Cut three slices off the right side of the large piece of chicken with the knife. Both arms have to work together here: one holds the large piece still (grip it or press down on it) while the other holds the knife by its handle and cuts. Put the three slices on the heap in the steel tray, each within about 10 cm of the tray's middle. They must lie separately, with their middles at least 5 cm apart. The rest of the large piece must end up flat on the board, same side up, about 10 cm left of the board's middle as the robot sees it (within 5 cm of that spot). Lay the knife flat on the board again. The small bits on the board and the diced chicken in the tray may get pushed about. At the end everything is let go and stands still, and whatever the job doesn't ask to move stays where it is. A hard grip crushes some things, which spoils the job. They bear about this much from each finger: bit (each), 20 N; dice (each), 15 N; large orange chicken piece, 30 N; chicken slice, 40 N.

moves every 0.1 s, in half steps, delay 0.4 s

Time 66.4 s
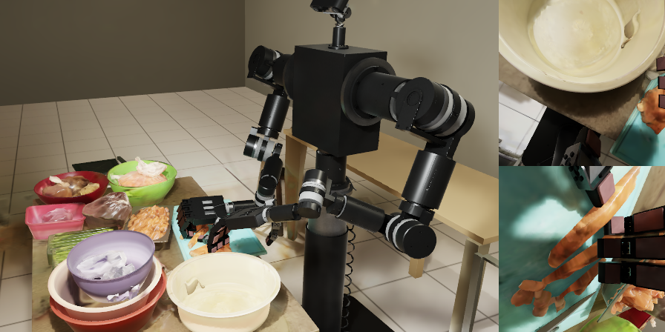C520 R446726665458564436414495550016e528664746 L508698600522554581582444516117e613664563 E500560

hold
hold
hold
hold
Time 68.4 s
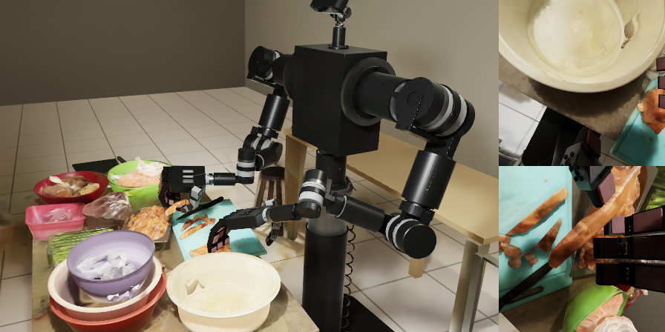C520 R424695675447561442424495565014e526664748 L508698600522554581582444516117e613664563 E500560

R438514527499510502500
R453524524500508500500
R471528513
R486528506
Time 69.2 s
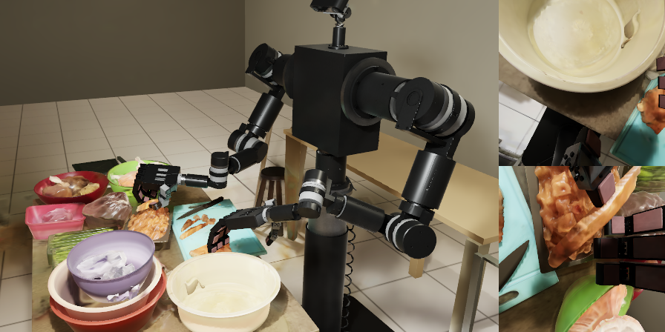C520 R399699687436558449436497577014e509660742 L508698600522554581582444516117e613664563 E500560

hold
hold
hold
R502502501
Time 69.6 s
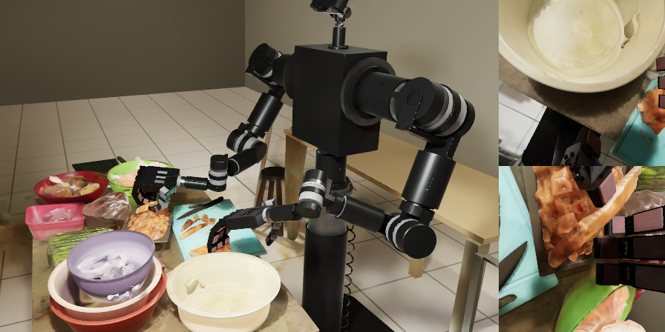C520 R398700687436558449436497577014e509660742 L508698600522554581582444516117e613664563 E500560

R503500499502500501511
R504498497502500501511
R504494497500500500512
R504490496498500499509
R506478496
R506466496
R522462495500498500500
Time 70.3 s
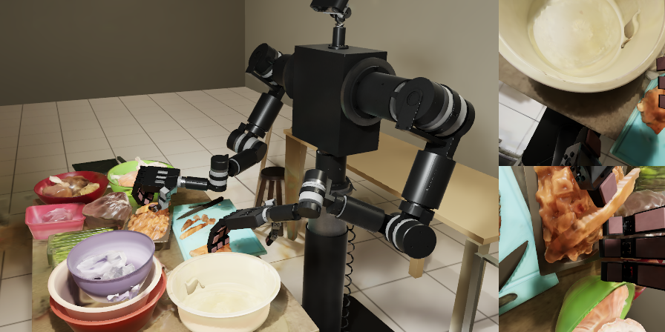C520 R399700687436558450436496577028e509660742 L508698600522554581582444516117e613664563 E500560

R538464496
R564480496503494499500
R588492494504492497500
R601510494504492497500
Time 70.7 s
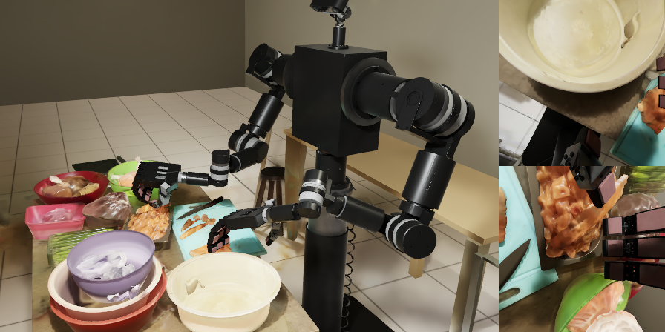C520 R400694686436558450436496577033e511661743 L508698600522554581582444516117e613664563 E500560

R606520492504492497500
R599536493504492497507
R589550495504492497507
R575564497504492496509
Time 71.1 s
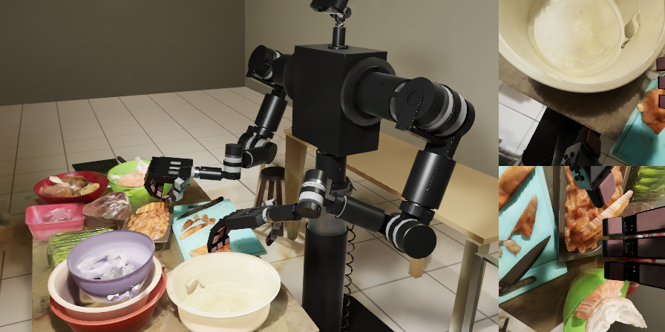C520 R415690685439560448432495574033e522663747 L508698600522554581582444516117e613664563 E500560

R564574496504492497508
R547566499503494499500
R534556499
R516538499
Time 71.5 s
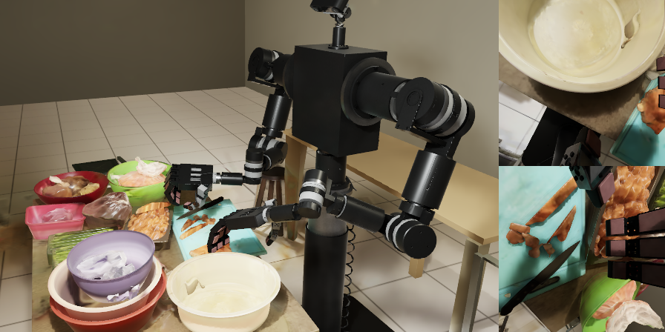C520 R435699683443562446428495569043e534665752 L508698600522554581582444516117e613664563 E500560

R504524500
R500510500
hold
hold
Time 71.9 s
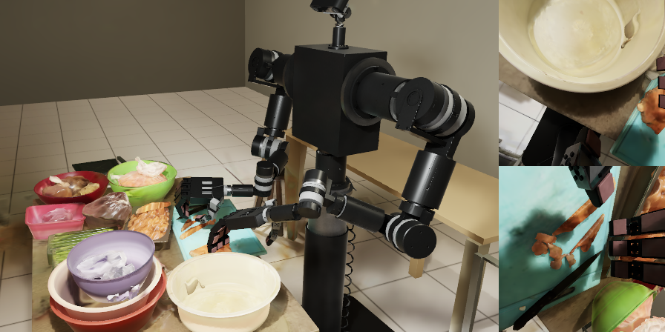C520 R444712683446563445426495567047e537665753 L508698600522554581582444516117e613664563 E500560

hold
R502508501503500499500
R502516501
R502526501
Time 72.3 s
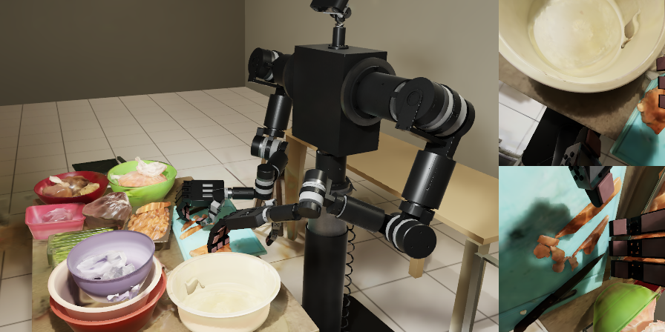C520 R445714683446564445426495567047e536665753 L508698600522554581582444516117e613664563 E500560

R503532504
R501532503
R502530501
R498522499
R496514498
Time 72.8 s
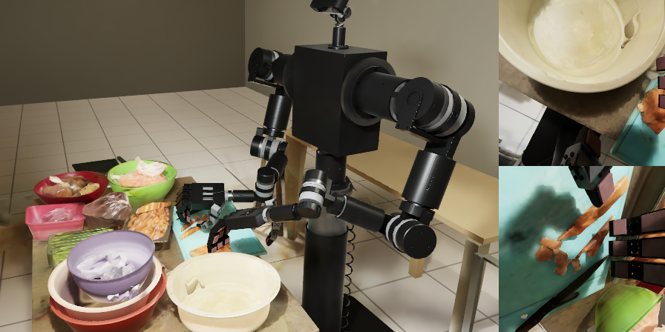C520 R445718683446564446426494567047e536665752 L508698600522554581582444516117e613664563 E500560

R493510496501498498493
R489508495501498498492
R487506496500500500493
R487506496500500500492
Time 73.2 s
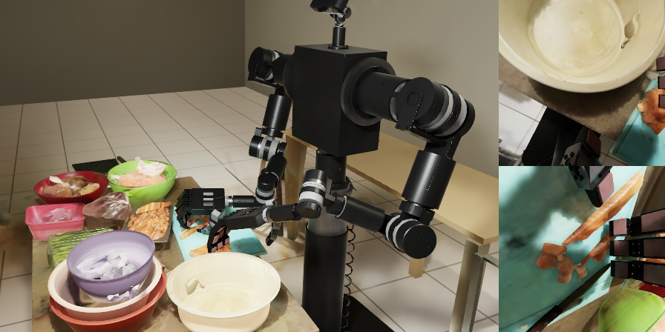C520 R445723683446564446426494567047e534665750 L508698600522554581582444516117e613664563 E500560

R491506496500500500489
R493504496500500500488
R496502498500500500496
R498502499500500500495
